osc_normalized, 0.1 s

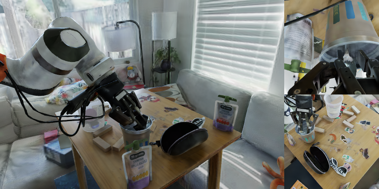R 446 -119 113, 29 -54 -79, 89 47 0, 32. Camera 128 -458 398, 64 66 -38, 71 -70 -3

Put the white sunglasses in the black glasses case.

[-0.014, 0.025, 0.041, 0.000, 0.000, 0.000, 0.27]
